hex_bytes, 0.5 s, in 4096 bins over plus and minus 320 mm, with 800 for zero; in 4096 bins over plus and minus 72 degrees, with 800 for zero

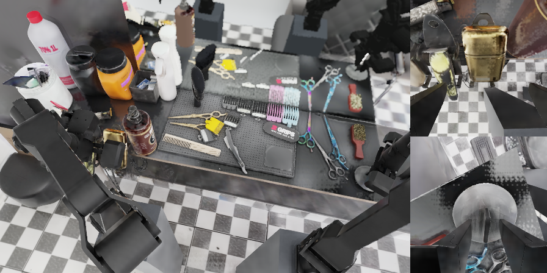R 474 670 292, 0 100 -1, -60 -1 -80, 29. L -269 602 326, 10 90 43, 98 -1 -22, 86. Camera 709, 1 85 52, 100 -1 0

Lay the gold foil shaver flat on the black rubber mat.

802804766801802801972800800800800800800000
